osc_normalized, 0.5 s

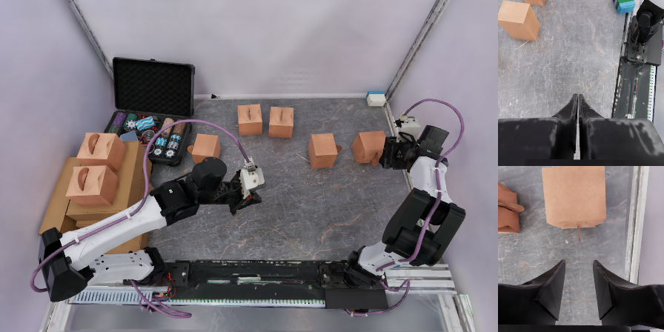R 359 -451 128, 69 4 -72, 5 -100 -1, 40. L 164 -13 239, 20 -87 -46, -97 -22 0, 0. Camera -139 -8 952, 50 3 -87, 2 -100 -2

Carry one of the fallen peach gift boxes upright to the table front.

[0.188, -0.001, -0.184, 0.009, 0.005, 0.067, 0.21, 0.000, 0.000, 0.000, 0.000, 0.000, 0.000, 1.00]
